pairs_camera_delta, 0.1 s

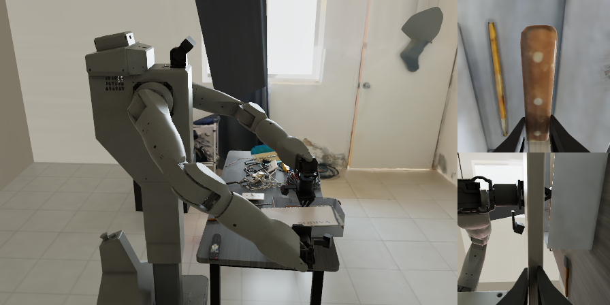R 264 275 1483, 14 -30 94, 0 95 30, 9. L 326 233 1758, 1 86 51, -3 -51 86, 21. Base. Camera 931, 0 -94 -34

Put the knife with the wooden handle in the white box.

R: position x=+0 y=+0 z=+0 grip=-9 | L: position x=+4 y=+16 z=+14 rotation rx=+0.1 ry=+0.4 rz=-0.4 grip=-21
